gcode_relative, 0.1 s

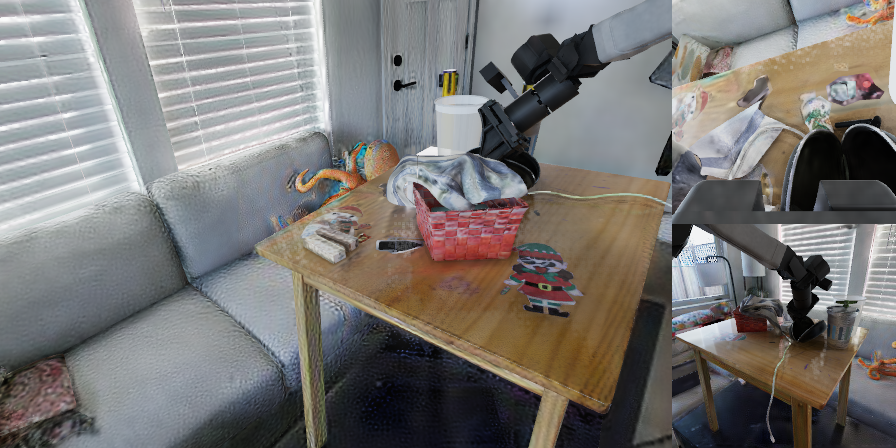R 541 -37 48, 62 43 -66, 19 -90 -40, 8. Camera 143 600 328, 72 -52 -47, -61 -79 -7

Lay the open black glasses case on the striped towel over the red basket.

G91 G1 X-3.8 Y4.4 Z15.3 A0.3 B1.1 C-0.8 S0.0
